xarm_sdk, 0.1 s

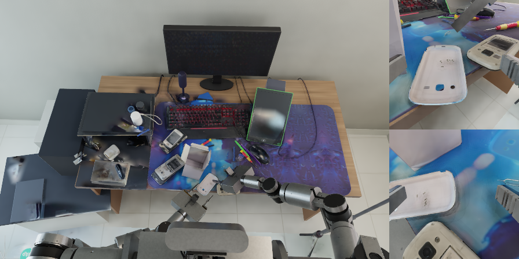R 454 -77 50, 36 65 -67, 74 -64 -22, 78. L 375 1 46, 75 -60 -27, -62 -78 0, 78. Camera -44 12 1402, 48 3 -87, 4 -100 -1
right.set_servo_cartesian([454.4, -76.7, 49.9, -161.8, -44.8, 36.0])
right.set_gripper_position(850)
left.set_servo_cartesian([374.5, 1.2, 46.4, 179.4, -74.1, -37.7])
left.set_gripper_position(850)

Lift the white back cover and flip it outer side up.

right.set_servo_cartesian([453.4, -81.1, 55.2, -161.9, -44.9, 36.0])
right.set_gripper_position(848)
left.set_servo_cartesian([378.8, 2.3, 44.1, 179.1, -74.0, -37.2])
left.set_gripper_position(849)
